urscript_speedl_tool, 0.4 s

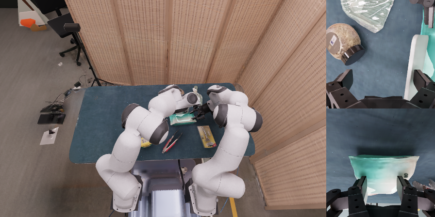R 266 1191 675, -76 64 -15, 20 1 -98, 44. L 169 1119 731, -7 89 45, 19 45 -87, 85. Camera 1242, 2 85 53, 100 -2 0

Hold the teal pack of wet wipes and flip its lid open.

speedl(in_tool([0.000, 0.000, 0.000, 0.00, 0.00, 0.00]), a=5) # right
rq_move(124) # right
speedl(in_tool([0.001, -0.022, 0.017, 0.00, 0.01, 0.00]), a=5) # left
rq_move(0) # left
